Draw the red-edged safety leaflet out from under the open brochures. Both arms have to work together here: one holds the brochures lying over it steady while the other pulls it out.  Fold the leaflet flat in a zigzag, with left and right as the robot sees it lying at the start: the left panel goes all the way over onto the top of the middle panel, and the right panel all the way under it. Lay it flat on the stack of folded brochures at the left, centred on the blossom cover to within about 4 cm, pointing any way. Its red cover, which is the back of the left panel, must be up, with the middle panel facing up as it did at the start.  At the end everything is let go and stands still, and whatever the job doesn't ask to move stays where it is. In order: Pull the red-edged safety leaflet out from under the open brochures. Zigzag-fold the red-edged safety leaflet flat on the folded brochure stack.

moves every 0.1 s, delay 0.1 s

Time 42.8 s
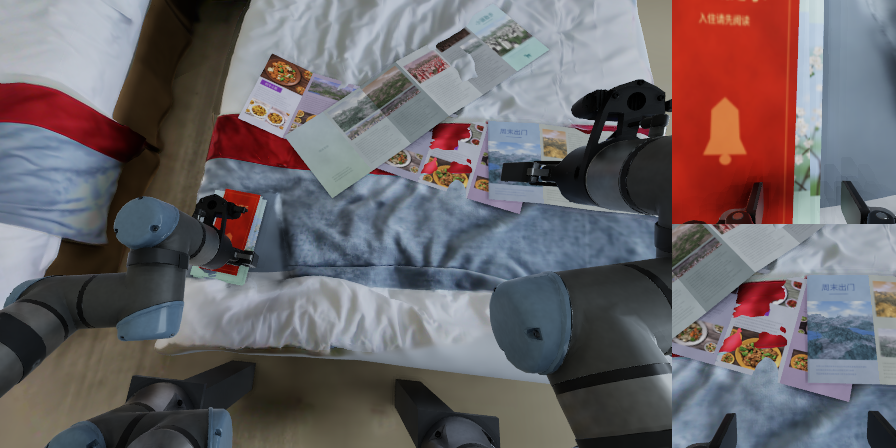C574 R579617310504590543600500491087 L440675283511599499598489484055

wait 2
L500498500
L500497500
L499496500
L499495501
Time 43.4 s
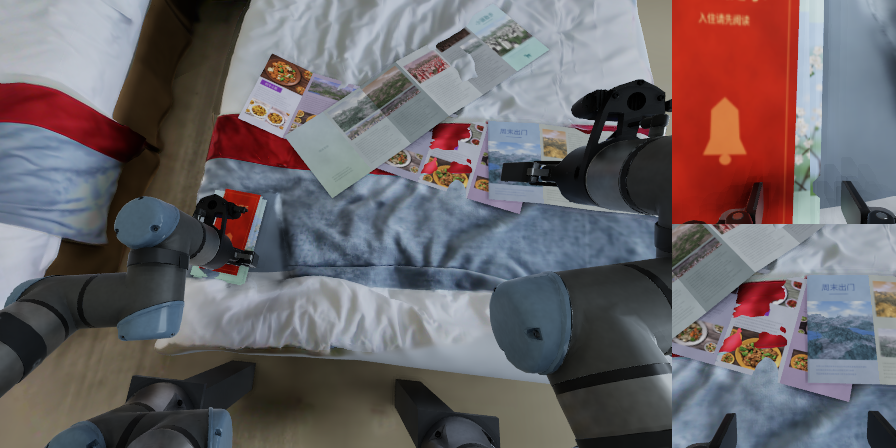C574 R579617310504590543600500491087 L440675282511599499598489484055

L499496501
L499496501
L499497501
L499498501
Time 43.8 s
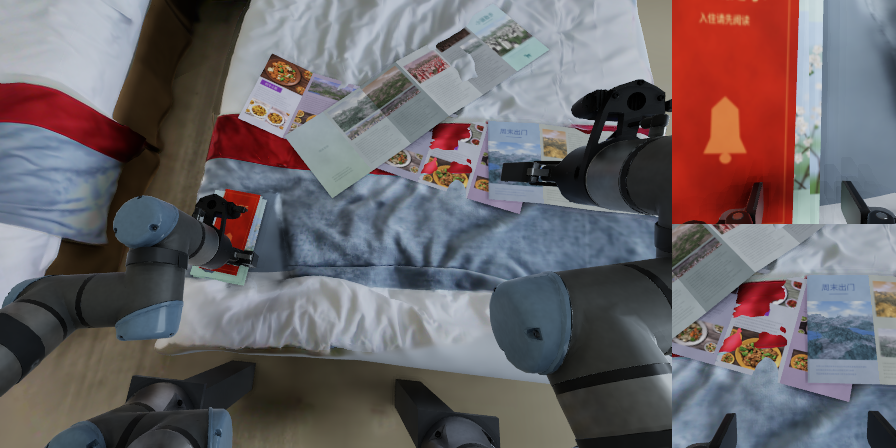C574 R579617310504590543600500491087 L440675282511599498598489484055

L499494501
L500491501
L500479501500500500505
L500467501500500500505
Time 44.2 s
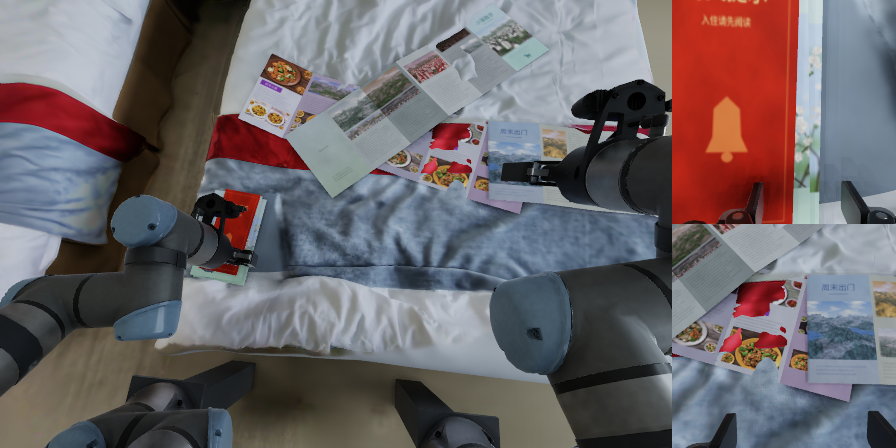C574 R579617310504590543600500491087 L439674282511599498598489484055

L499455501501500500511
L498445501501500500511
L495437503503500502513
L491430505505500503512
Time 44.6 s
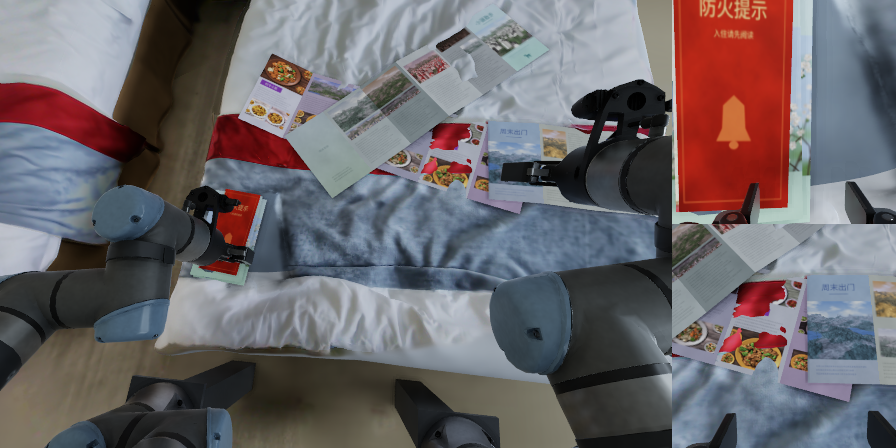C574 R579617310504590543600500491087 L439664283511599499598489484063

L485423508507500505515
L480418510510499506515
L479421511510499506514
L478426511511499506514
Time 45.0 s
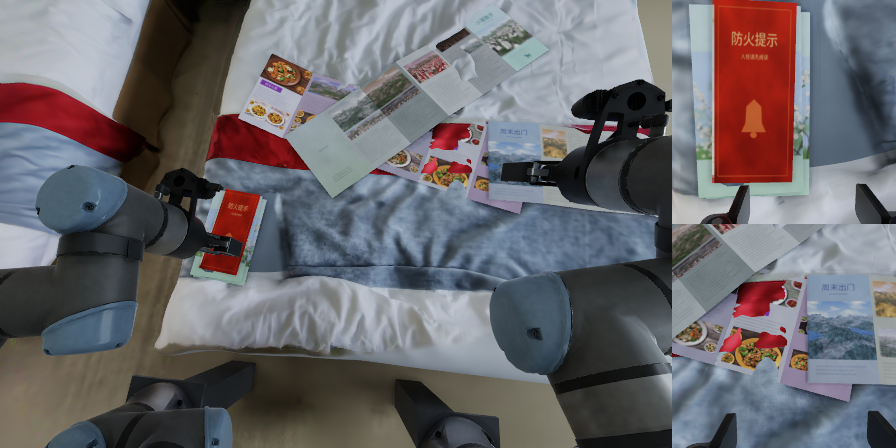C574 R579617310504590543600500491087 L436646285508600504598493484076

L482441508509500505508
L485454506507500504507
L490470504505500503500
L494482502503500502500
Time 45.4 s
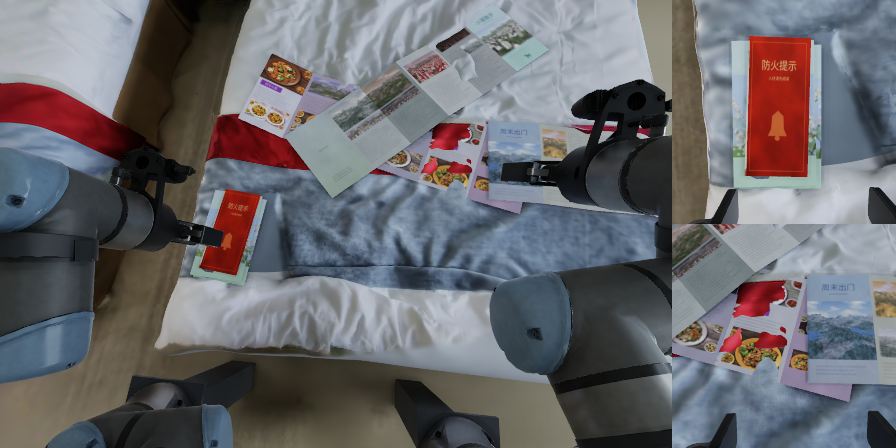C574 R579617310504590543600500491087 L432631287504599512599498484086

L497491501
L498496501
L499498501
hold
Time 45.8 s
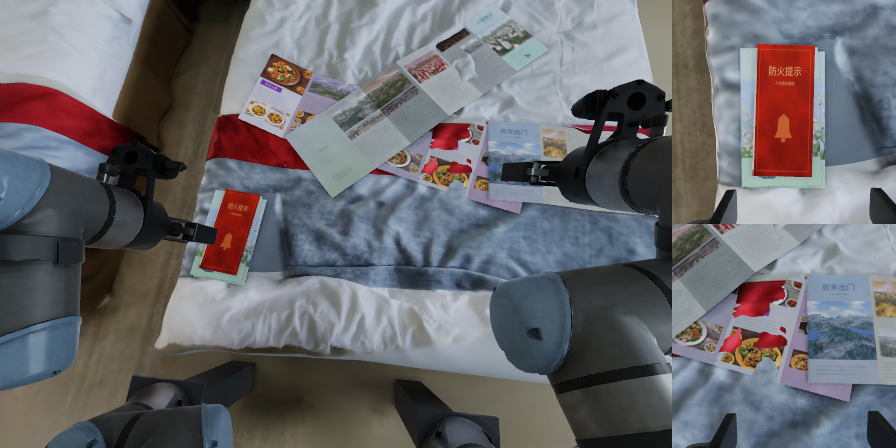C574 R579617310504590543600500491087 L431628288502599514599500484087

hold
hold
hold
hold
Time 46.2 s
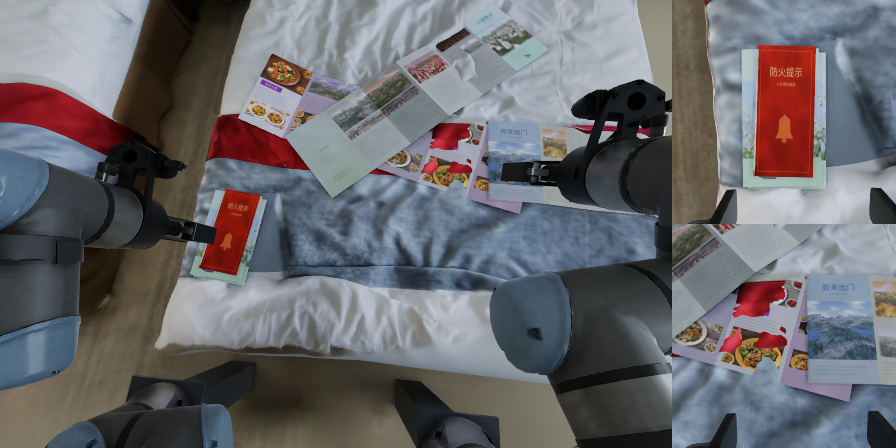C574 R579617310504590543600500491087 L431628288502599514599500484087

hold
hold
hold
hold
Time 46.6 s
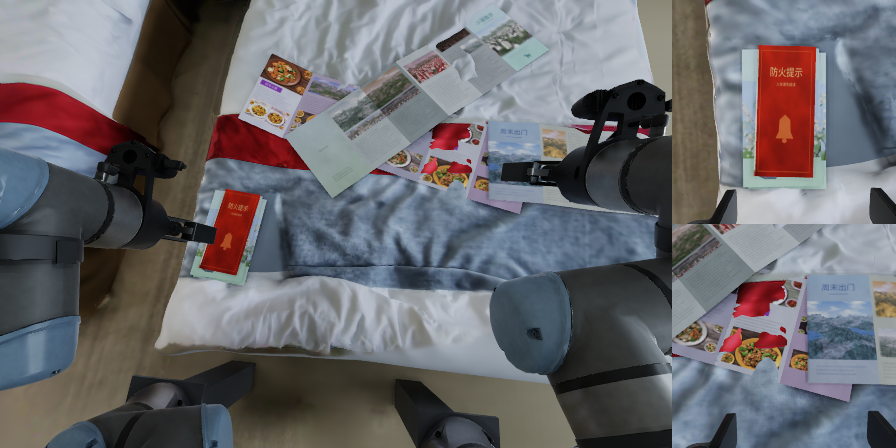C574 R579617310504590543600500491087 L431628288502599514599500484087

hold
hold
hold
hold
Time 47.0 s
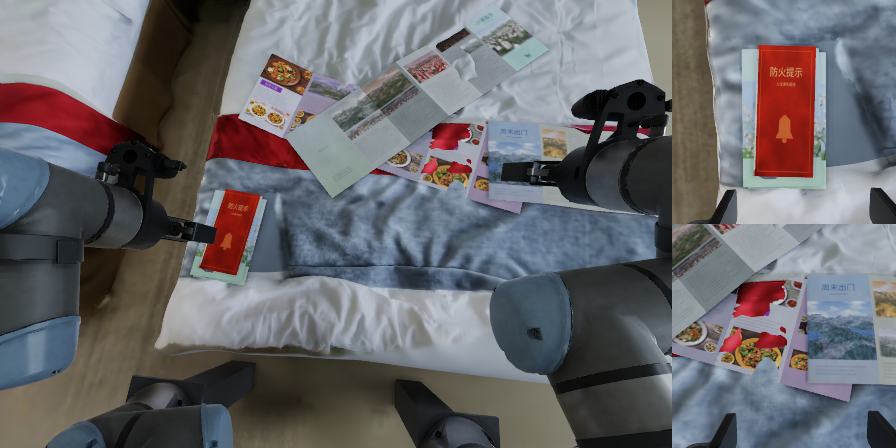C574 R579617310504590543600500491087 L431628288502599514599500484087

done
